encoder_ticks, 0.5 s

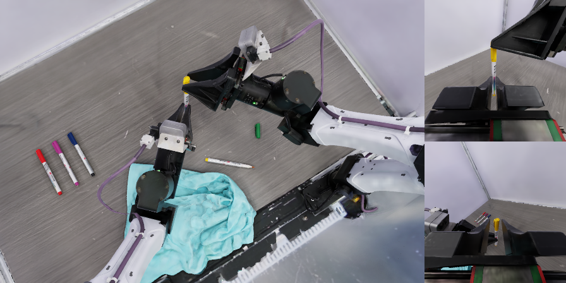R joints 22 83 32 62 -17 24, 365 -81 241, 75 64 18, 66 -67 -35, 32. L joints -46 103 40 68 -1 1, 345 -45 168, 71 -70 8, -71 -71 0, 9. Camera 157 2 752, 16 -10 -98, -53 -85 0
2303,2994,2416,2751,1849,2321,32,1526,3223,2507,2818,2040,2054,9

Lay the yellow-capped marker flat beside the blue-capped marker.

2274,2783,2380,2343,1872,2401,32,1605,3104,2534,2458,2008,2004,0
